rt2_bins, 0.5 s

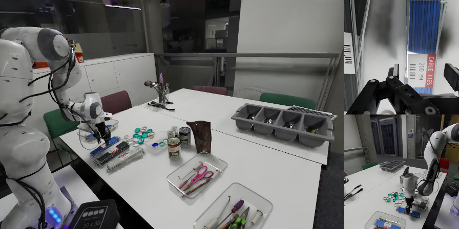R 368 298 37, -2 2 -100, -26 97 2, 69. Camera 27 -674 627, 65 64 -41, 68 -73 -7

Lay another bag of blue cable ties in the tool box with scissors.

0 128 128 128 128 128 128 54
